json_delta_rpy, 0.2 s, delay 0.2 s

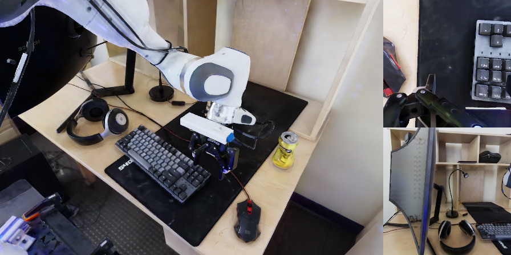R 496 -243 77, -40 -4 -92, 6 100 -7, 88. Camera 113 -472 638, 61 45 -66, 58 -81 -2

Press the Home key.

{"arm": {"position": {"x": -1.0, "y": 0.6, "z": -6.1}, "rotation": {"roll": 0.2, "pitch": -0.2, "yaw": 0.3}}}
